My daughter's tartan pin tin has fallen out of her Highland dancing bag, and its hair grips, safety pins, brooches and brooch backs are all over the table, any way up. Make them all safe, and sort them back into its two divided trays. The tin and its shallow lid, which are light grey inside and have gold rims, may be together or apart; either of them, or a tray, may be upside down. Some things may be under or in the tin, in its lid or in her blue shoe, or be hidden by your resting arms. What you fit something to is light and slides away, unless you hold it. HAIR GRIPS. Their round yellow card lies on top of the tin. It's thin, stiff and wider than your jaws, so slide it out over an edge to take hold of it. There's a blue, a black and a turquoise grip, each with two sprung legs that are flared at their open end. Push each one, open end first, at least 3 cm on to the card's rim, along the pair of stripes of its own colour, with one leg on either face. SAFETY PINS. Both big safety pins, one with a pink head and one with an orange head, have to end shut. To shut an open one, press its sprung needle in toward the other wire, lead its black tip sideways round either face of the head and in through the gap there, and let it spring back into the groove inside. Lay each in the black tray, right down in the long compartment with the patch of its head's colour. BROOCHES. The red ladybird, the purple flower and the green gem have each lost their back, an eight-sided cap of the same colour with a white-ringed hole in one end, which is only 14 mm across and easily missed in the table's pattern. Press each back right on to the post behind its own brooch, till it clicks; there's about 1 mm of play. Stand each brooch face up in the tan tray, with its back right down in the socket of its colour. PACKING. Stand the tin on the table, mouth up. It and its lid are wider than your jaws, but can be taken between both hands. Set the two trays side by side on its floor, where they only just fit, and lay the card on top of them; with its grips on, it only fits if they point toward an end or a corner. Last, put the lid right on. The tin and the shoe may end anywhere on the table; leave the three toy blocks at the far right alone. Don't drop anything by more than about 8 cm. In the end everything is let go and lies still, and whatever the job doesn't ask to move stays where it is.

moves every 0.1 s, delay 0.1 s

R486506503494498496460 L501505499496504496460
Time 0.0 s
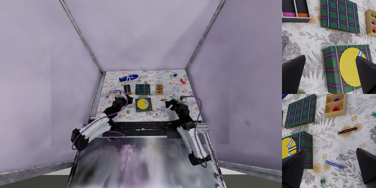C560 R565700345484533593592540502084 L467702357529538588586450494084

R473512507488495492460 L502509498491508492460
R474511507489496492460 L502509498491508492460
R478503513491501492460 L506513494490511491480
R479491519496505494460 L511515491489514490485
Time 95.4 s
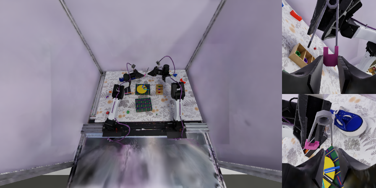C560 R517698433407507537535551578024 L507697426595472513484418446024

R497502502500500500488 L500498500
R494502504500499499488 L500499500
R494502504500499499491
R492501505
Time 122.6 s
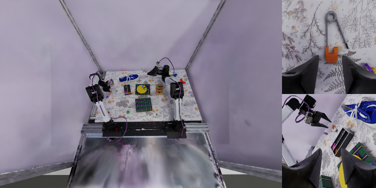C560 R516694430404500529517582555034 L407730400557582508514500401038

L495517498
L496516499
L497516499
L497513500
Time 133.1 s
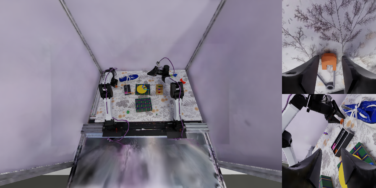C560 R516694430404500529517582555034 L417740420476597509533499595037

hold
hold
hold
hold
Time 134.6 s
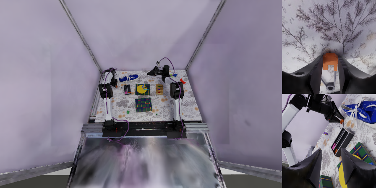C560 R516694430404500529517582555034 L416740420476597508531500595024

hold
hold
R488501491506499501491 L500493500
R476502482512498501491 L500486500
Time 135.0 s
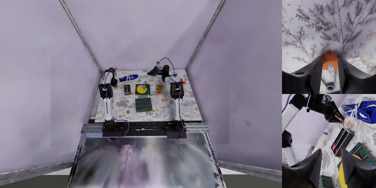C560 R516695430404500529517581555032 L417740420476597508531500595024

R469502477515498502493 L500482500
R461495472519497502500 L500479499
R458484471525498503500 L499479497
R461479471527499503500 L499481495
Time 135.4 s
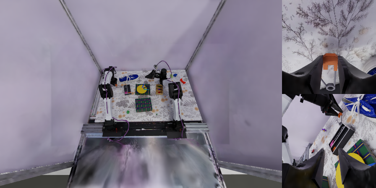C560 R506702422403498525514578561025 L417733421476596510532498595024

R463475472528500504500 L503481491498500495490
R464474473529501504500 L506480487497501490490
R463475473528501505500 L509479484497501485490
R462478472527501504500 L512474485499501481490
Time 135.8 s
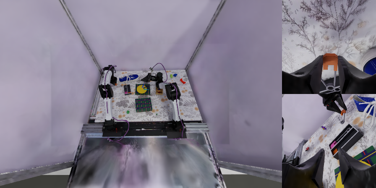C560 R496702414403493521511567574025 L418730420479597509532498595024

R462480472527501505500 L514474485500501480490
R462480472526501505500 L514471485501501479490
R475479482521502505500 L512471488502501484490
R475479482521502505500 L514467488503502484490
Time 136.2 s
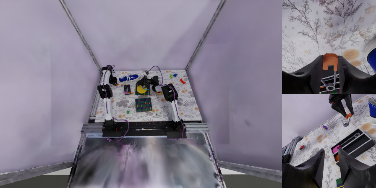C560 R484703404402488516507552585025 L421729417494600505530497595024

R474481481521503504500 L516465488504502483490
R468484476522502504500 L517464485503502481490
R475484481518502504500 L512468488504501485490
R471482478519501505500 L512468488504501484490
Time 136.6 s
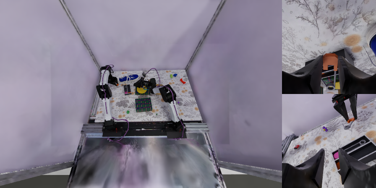C560 R476703398402484513506539592025 L425725414507600505530494595024

R472484479520502505500 L514469487504502483490
R469487476521502505500 L517467487505502480490
R465491473523502505500 L519466486505502478490
R462494470524501504500 L520464486506501477490
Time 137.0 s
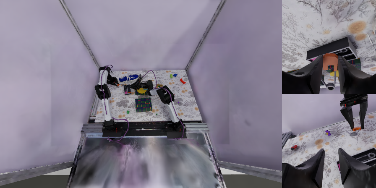C560 R467701390402479508503524597025 L429722410520598502529492595024

R468497476521502504500 L519466490507501479490
R480499488515503503500 L522465489508501476490
R491501500509504502500 L524465488508501474490
R497503505505504502500 L526465486508501471490
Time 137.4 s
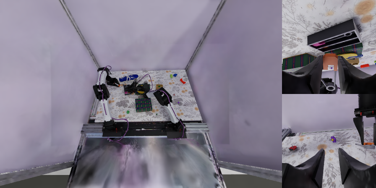C560 R457699381403476501499506600025 L434718405537593501526489596024

R499503507502504501500 L527464486508501470490
R499503506501503501500 L528465486509501469490
R499504506501503501500 L528466487510500468490
R499504505 L520468492510500475490
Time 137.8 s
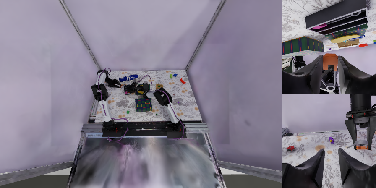C560 R457699381403475501501504600025 L441716400557582500523485596024

R499502504 L518469494510500476490
R499498502 L516470496511499478490
R499494501 L516473492509499477490
R500494500 L514475492509499479490
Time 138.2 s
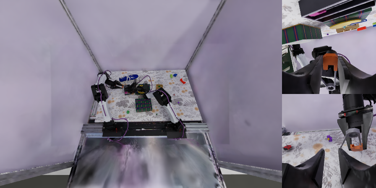C560 R457701382403475504503504600025 L447714396572569500519481596024

R500495500 L511475496510499481490
R500497499 L509477497510499483490
R500498499 L508477497510499484490
L508478497509499484490
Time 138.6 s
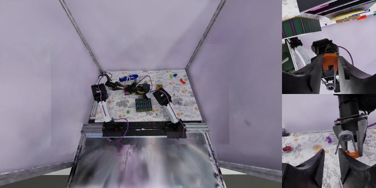C560 R457700382403474503503503600025 L450715394579561500517478596024

L507479497509499485490
L505478499508499487490
L504479499508498490490
L502480500507498491490
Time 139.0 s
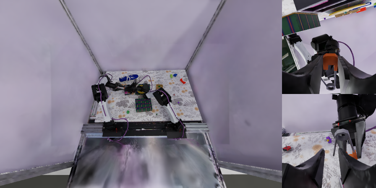C560 R457700382403474503503503600025 L451714394583555501515475596024

L502481500506498492490
L501479500507498493490
L501479500507498493490
L501480500506498494490
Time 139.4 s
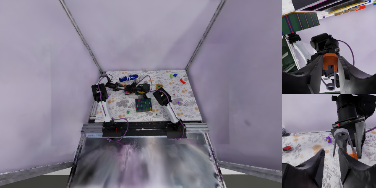C560 R457700382403474503503503600025 L452714393584554502514474596024

L500483501505499495490
L500489502503499496490
L500497501
hold
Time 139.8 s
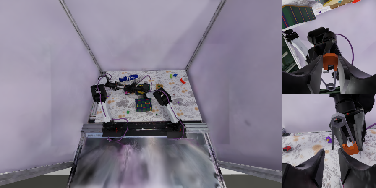C560 R457700382403474503503503600025 L452709393587549506512468594024

L500502500
L500503499
L500503499
L500503499
L500503499
L500503499
L500503499
L500503499
R497497501500500499487 L500502500
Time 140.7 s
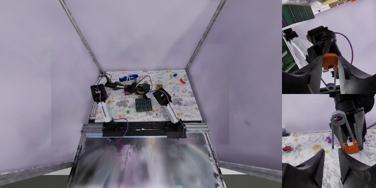C560 R457700382403474503503503600025 L452709394587548506511468594024

R494496501500500499487 L500502500500500500490
R494496501500500499491
R493496502
R492498502
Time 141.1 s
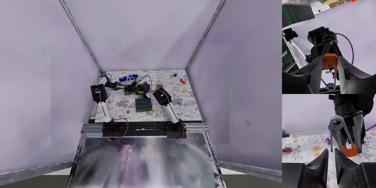C560 R456699383403474503503503600012 L452709393587548506511468594024

R492498502
R491499501500501498500
R490500501499501497500
R490501501499501497500
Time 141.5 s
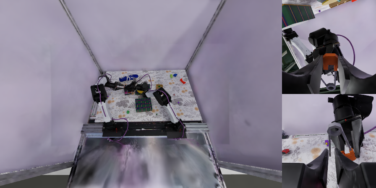C560 R455697384403474503503502600012 L452709393587548506511468594024

R492501501
R494501501
R496502501
R497501501
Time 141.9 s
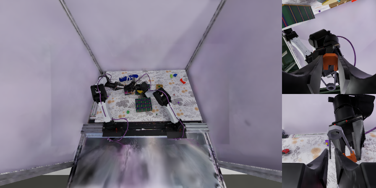C560 R454697384403476503502502600012 L452709394587548506511468594024

R497501501
R497500500
R497500500
R498499500
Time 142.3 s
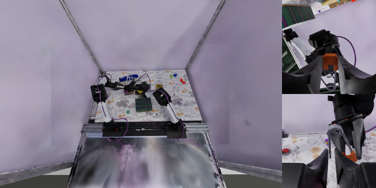C560 R453698384403476503503503600012 L452709394587548506511468594024

R499498501
R500497501
R501497501
R501497501
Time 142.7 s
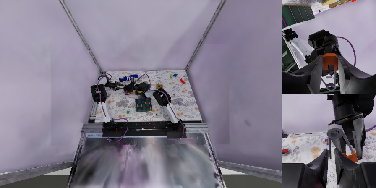C560 R453698384403477504504503600012 L452709394587548506511468594024

R501497500
R501497499
R500497498501499500500
R500497498
R500497499
R500498498
R500498498
R500499498
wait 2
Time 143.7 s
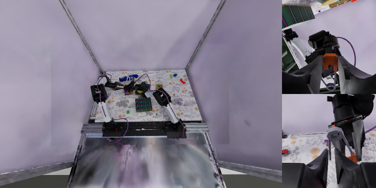C560 R453697384403477504504502600012 L452709394587548506511468594024

hold
hold
hold
R500501500500499500488
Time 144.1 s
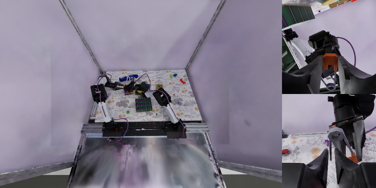C560 R453697384403477503503502600012 L452709394587548506511468594024

R500501500500500500488
R500501500500500500494
hold
hold
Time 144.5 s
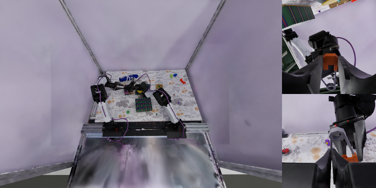C560 R453697383403477503502502600002 L452709394587548506511468594024

hold
R501501503504502495499
R502502504509504489499
R503503506513505484499
R504504507515507481499
R504504507517507485499
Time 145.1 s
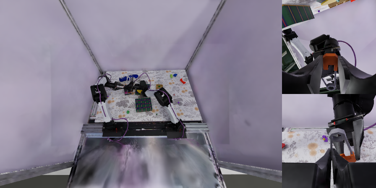C560 R453697384401488503504493600002 L451709394588547507510467594024

R504505507518508490499
R503504507520507495499
R503503507520507498499
R503503507520507499499
